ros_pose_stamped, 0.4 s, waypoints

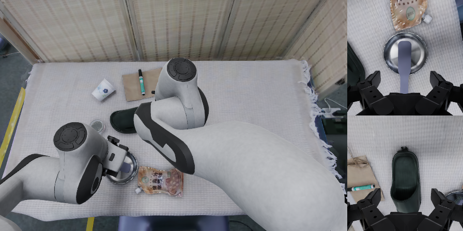R 551 12 177, 10 19 -98, -99 5 -9, 85. L 372 197 142, 0 1 -100, -93 36 1, 85. Camera 247 -24 910, 36 -1 -93, -2 -100 0
right_pose: {position: {x: 0.5511, y: 0.0122, z: 0.1766}, orientation: {x: -0.688, y: 0.717, z: 0.034, w: 0.102}}
right_gripper: {position: 0.0847}
left_pose: {position: {x: 0.3721, y: 0.1974, z: 0.1420}, orientation: {x: -0.565, y: 0.825, z: 0.007, w: 0.002}}
left_gripper: {position: 0.0846}

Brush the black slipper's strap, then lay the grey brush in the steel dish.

right_pose: {position: {x: 0.5512, y: 0.0124, z: 0.1767}, orientation: {x: -0.689, y: 0.717, z: 0.035, w: 0.101}}
right_gripper: {position: 0.0848}
left_pose: {position: {x: 0.3713, y: 0.1979, z: 0.1489}, orientation: {x: -0.563, y: 0.826, z: -0.001, w: 0.004}}
